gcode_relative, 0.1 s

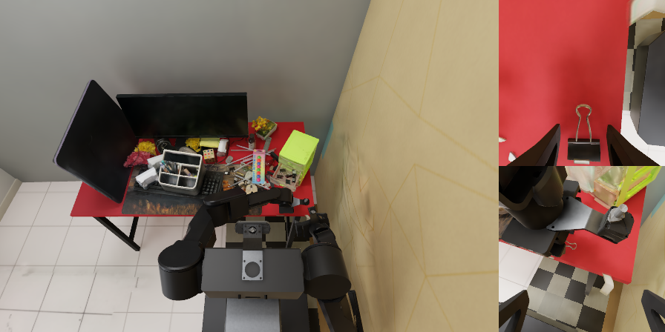R 310 -229 115, 74 26 -62, 34 -94 0, 99. L 408 -157 21, 15 -15 -98, -99 3 -16, 41. Camera -183 -16 1323, 54 3 -84, 1 -100 -3

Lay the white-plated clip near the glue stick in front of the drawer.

T1 G91 G1 X0.0 Y0.0 Z0.0 A0.0 B0.0 C0.0 S98.4
T2 G91 G1 X-0.2 Y-1.2 Z0.0 A0.0 B0.0 C0.0 S42.4
